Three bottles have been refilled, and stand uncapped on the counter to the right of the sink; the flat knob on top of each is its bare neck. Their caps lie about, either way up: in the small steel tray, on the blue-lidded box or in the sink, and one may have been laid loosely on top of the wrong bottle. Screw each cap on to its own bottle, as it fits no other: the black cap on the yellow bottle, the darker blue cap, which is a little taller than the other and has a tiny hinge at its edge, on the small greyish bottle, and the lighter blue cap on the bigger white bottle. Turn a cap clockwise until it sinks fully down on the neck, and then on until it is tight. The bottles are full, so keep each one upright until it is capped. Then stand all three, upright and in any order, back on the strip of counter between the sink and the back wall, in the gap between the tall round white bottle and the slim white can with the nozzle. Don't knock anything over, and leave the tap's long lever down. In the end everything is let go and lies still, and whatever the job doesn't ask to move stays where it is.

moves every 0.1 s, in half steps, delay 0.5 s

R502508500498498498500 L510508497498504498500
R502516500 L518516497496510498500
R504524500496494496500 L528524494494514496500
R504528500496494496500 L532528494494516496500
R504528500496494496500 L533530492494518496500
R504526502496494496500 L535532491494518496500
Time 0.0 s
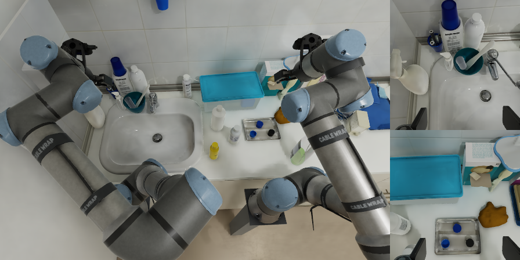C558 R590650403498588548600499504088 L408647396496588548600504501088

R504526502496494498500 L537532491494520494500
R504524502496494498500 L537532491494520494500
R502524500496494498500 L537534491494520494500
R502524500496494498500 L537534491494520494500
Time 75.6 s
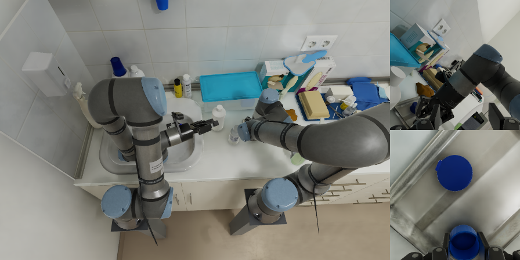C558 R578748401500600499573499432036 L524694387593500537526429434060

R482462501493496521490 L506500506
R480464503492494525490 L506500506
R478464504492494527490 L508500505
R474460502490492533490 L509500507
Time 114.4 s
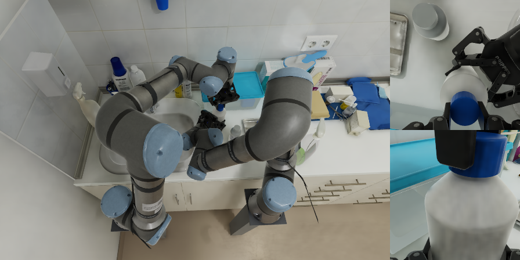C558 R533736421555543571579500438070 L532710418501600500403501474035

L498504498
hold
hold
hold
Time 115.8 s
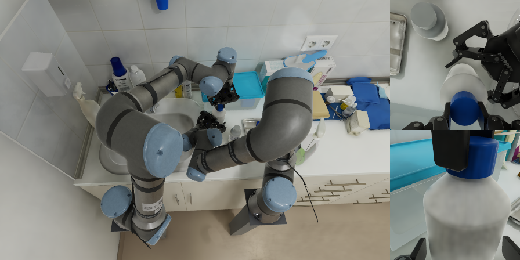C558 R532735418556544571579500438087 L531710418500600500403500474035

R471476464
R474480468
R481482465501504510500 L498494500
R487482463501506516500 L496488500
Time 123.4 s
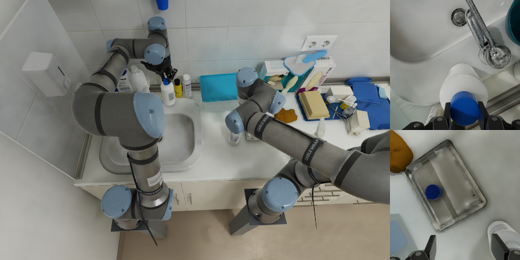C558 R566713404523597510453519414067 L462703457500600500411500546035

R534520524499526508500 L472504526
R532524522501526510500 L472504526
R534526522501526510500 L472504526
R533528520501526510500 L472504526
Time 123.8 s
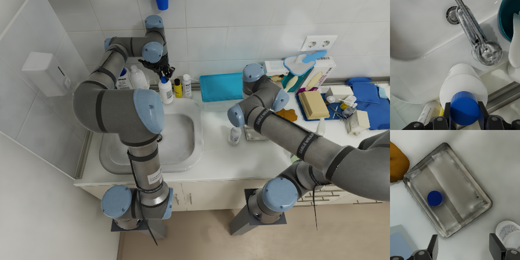C558 R571715407519598506443516419062 L459703460500600500411500546035

R531530518501526510500 L474504524
R531532516501526508500 L474504524
R531534516501526508500 L473504522
R531536514501526508500 L473504522
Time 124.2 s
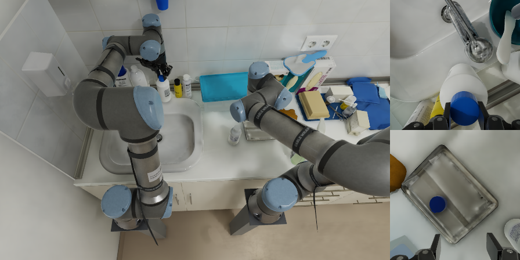C558 R574717409516599503434513426057 L456704464500600500411500546035

R531538514501526510500 L471504522
R529538514501524510500 L473504522
R523530510501518508500 L479502516
R521528511500518506500 L481502515
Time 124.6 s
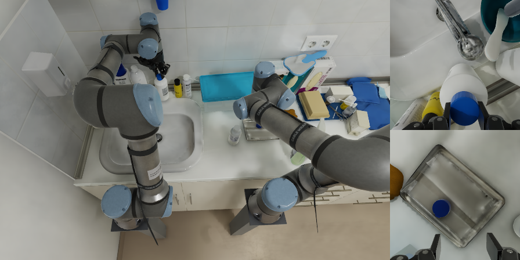C558 R578720411513599502426511433057 L453704467500600500411500546035

R521528509500516506500 L481502513
R521528509500518506500 L483502513
R521526509500516506500 L483502511
R519524509500516506500 L483502511
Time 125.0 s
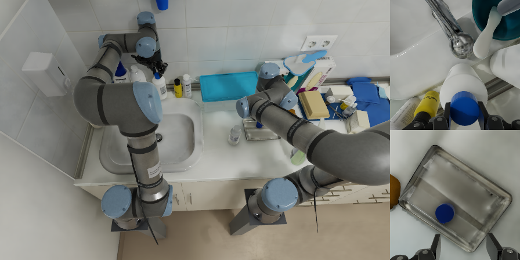C558 R582725413509600501419508441057 L450705469500600500411500546035

R519522507498514506500 L485502511
R517522507498514504500 L487502509
R514520505498512504500 L487502509
R513518507500512504500 L489502509
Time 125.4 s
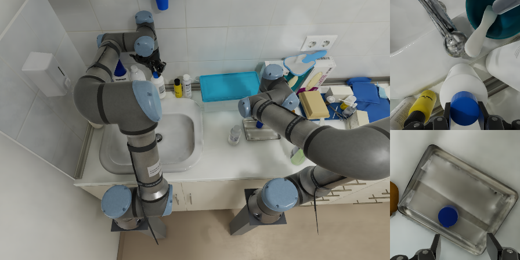C558 R584728414506600501415506447057 L448705471500600500411500546035

R510514505500510504500 L490502507
R510512505500508502500 L490502507
R510512503500508502500 L492502505
R508512503500506502500 L492502505
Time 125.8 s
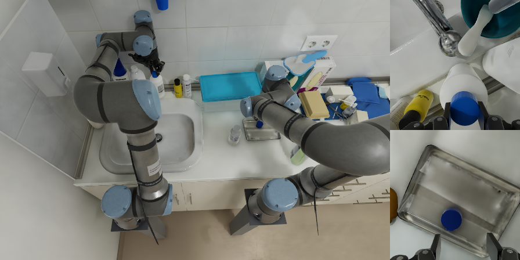C558 R586730415504600500412504452057 L446705472500600500411500546035

R508512503500506502500 L492502505
R508512503500506502500 L492502505
R508510503500506502500 L492500505
R506510504 L494500504
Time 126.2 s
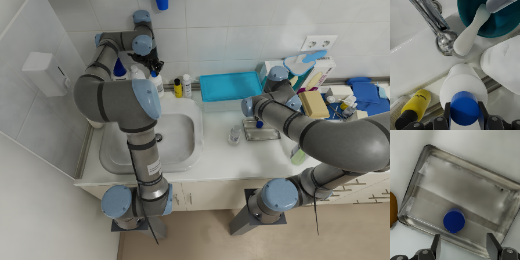C558 R587732415503600500410503456057 L445705473500600500411500546035

R506508504498506502500 L494500504
R506508502 L494500502
R506508502 L494502502
R506506504500504502500 L494502502
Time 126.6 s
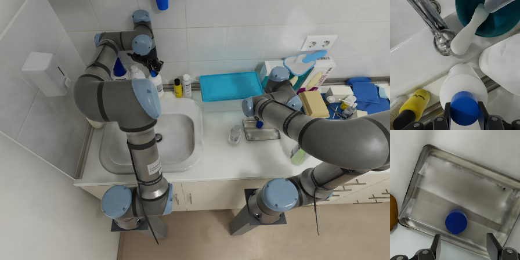C558 R588733416502600501409502458057 L444705473500600500411500546035

R506506506 L494502502
R504506506500506502500 L494502504
R504506506 L494502504
R504508504 L494500504
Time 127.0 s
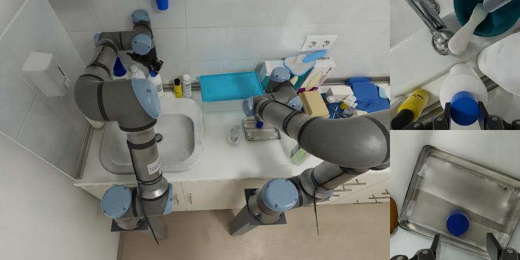C558 R589734416501600500409501460057 L444705474500600500411500546035

R504506504 L494500502
R504504506 L496500502
R502502504
R502502504
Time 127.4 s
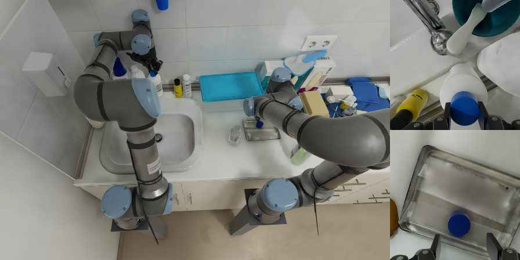C558 R589735416501600500408500461057 L443705474500600500411500546035

R502500504
hold
hold
hold
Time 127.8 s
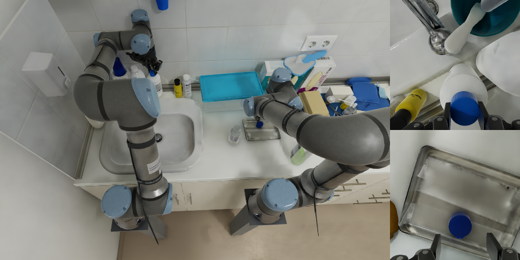C558 R590735416500600499407500462057 L443705475500600500411500546035

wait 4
R500512500 L500508500
R500524500 L500514500
R500532498 L500520500
R500538496 L502524498
R500534496 L502520498
R500534496 L502518498
R500532496 L502516500
R500530496 L502514500
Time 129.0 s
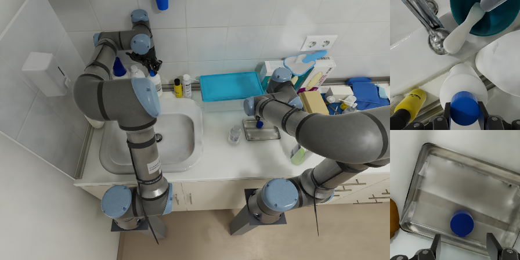C558 R590737417500600500407500462057 L443706475500600500411500546035

R500528496 L502512500
R500526498 L502512500
R500526498 L502510498
R500524498 L502510498
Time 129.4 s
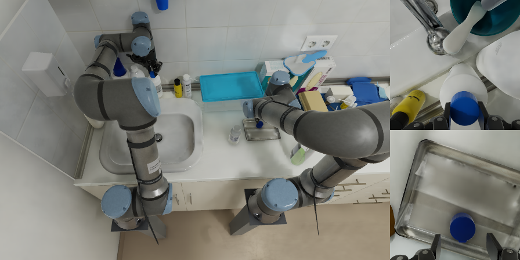C558 R590741417500600500407500462057 L443708475500600500411500546035

R500518496 L502508498
R500516496 L502506500
R500516496 L502506500
R500516496 L502506500
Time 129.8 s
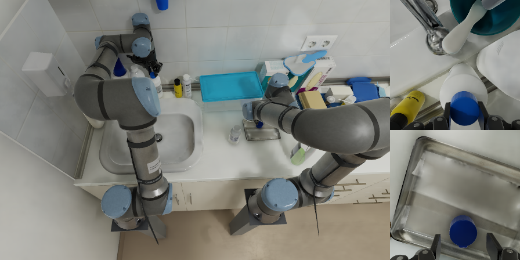C558 R590744417500600500407500462057 L443710475500600500411500546035

R500514496 L502504500
R500514496 L502504500
R500512496 L500504498
R500512496 L500504498
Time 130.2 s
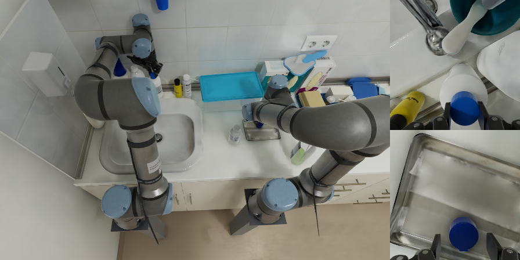C558 R590746417500600500407500462057 L443710475500600500411500546035

R500512496 L500504498
R500512498 L500504498
R500512498 L500504496
R500510498 L500506496
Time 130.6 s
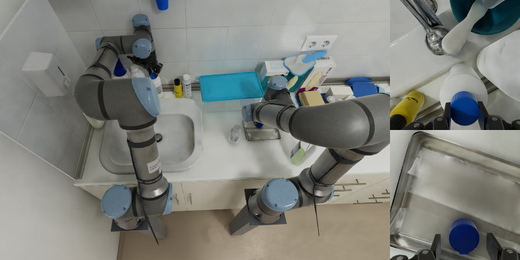C558 R590747417500600500407500462057 L443711475500600500411500546035

R500510496 L500506496
R500510496 L500506496
R500510496 L500506496
R500510496 L500506496
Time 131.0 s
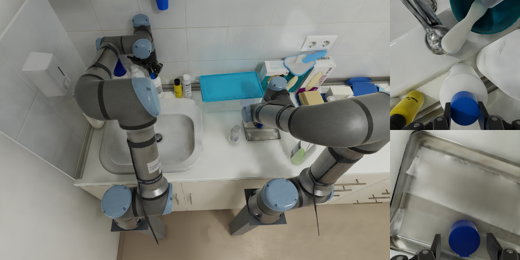C558 R590748417500600500407500462057 L443711475500600500411500546035

R500510496 L500506496
R500508496 L500506496
R500506496 L500506496
R500504496 L500506496
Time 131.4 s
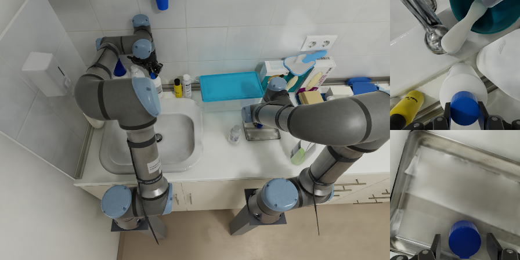C558 R590749417500600500407500462057 L443711475500600501411500546035

R500504496 L500506496
L500506496
L500506496
L500506496
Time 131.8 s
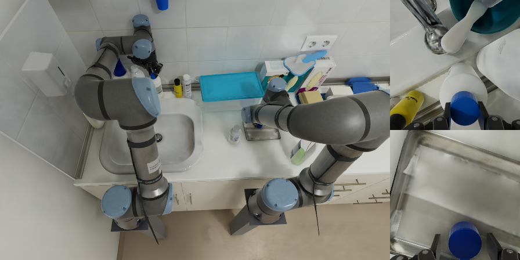C558 R590750417500600500407500462057 L443711475500600501411500546035

L500506496
L500506496
L500506496
R500498502500502500460 L500506496498502500517
R500500502500502500460 L500506496498502500517
R500500502500502500460 L500506496498502500517
L500506496498502500517
R500498502500500500460 L500506496498500500516
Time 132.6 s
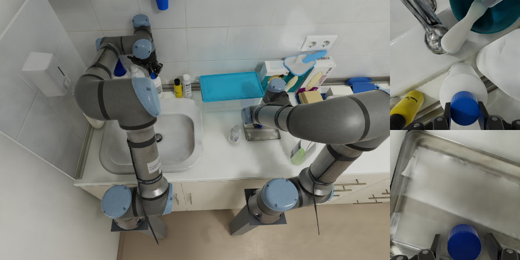C558 R590751416500600500407500462057 L443711475500600501411500546035

R500498502500500500463
R500498500500500500463
R500500500500500500463
hold
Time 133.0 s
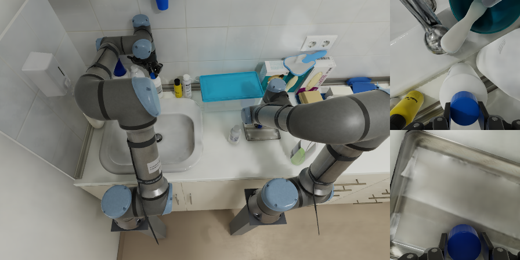C558 R590751416500600500407500463037 L443712475500600500411500546050

R500480500 L498476502
R498460498502498500490 L496452502
R496454498502494500490 L506450496502494498500
R492454497502490500490 L515452487502490494500
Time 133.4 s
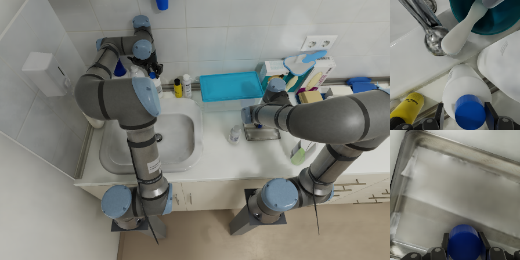C558 R590750416500600499407500463037 L443712474500600499411500546051

R488458495500486500490 L525462478503484492500
R488466495500484500490 L528472476503482490500
R485472493500484500490 L530486472501480488500
R485478493500482500490 L532496472501480488500
R485482493500482500490 L534504472501478488500
R485484493500482500490 L536508469501478488500
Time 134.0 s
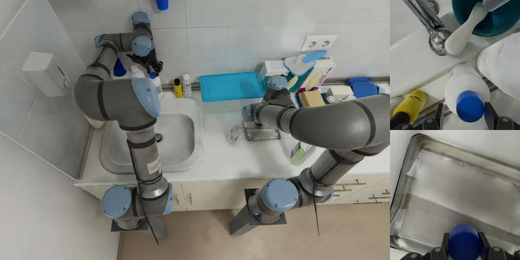C558 R589745416500600500408500461037 L444707474501600500410501544051

R483484493500482500490 L536510469501478488500
R486488495500486500490 L532508474501482490500
R486488495500486500490 L532510474501482490500
R486490495500484500490 L532510474499482490500
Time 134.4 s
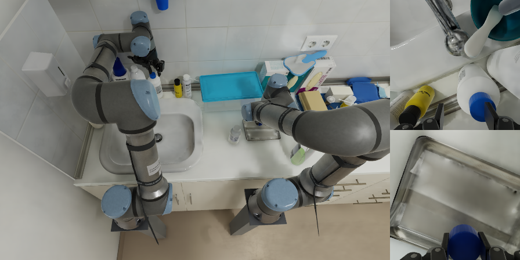C558 R588742415500600500411500454037 L448705470506600500407505537051

R485490493500484500490 L534510472499480490500
R485490493500482500490 L536510469499480488500
R485492491500482500490 L538512469499478488500
R487494493500484500490 L532510474499482490500
